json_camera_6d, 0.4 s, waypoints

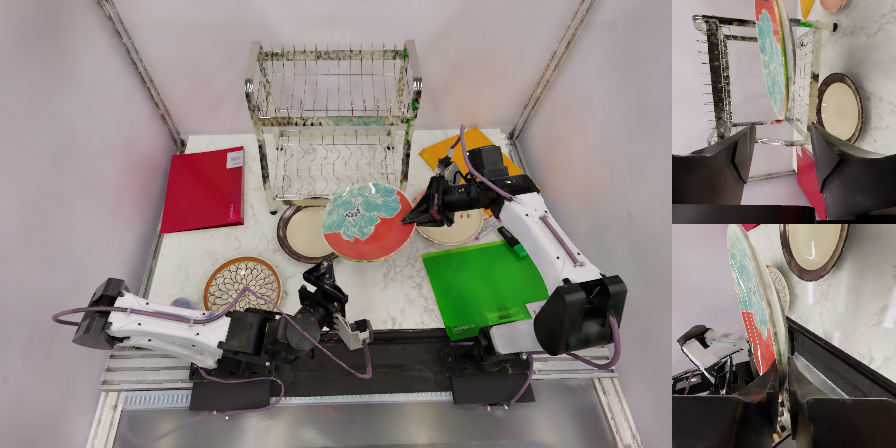R 166 -13 848, -79 10 60, 57 46 68, 7. L -12 102 778, 59 -57 57, 4 73 68, 55. Camera 970, -1 -52 -85
{"right": {"position": [0.166, -0.013, 0.848], "rotation": [0.210, -0.881, 0.424, 0.574, 0.463, 0.676], "gripper": 0.007}, "left": {"position": [-0.012, 0.102, 0.778], "rotation": [0.808, 0.381, -0.450, 0.038, 0.728, 0.684], "gripper": 0.055}}

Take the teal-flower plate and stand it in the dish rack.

{"right": {"position": [0.162, -0.013, 0.845], "rotation": [0.195, -0.883, 0.427, 0.553, 0.459, 0.696], "gripper": 0.000}, "left": {"position": [0.025, 0.066, 0.804], "rotation": [0.778, 0.397, -0.487, 0.058, 0.727, 0.685], "gripper": 0.056}}
